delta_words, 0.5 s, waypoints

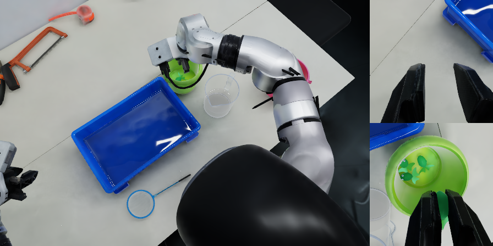R -11 588 375, -17 96 21, -31 -25 92, 12. L -337 537 67, 4 89 45, 98 5 -18, 31. Camera 726, 0 95 31, 100 0 0

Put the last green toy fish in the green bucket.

R right 4 down 56 away 9 tipnear 1 cw 2 tipright 3 close 7 L right 0 tipaway 0
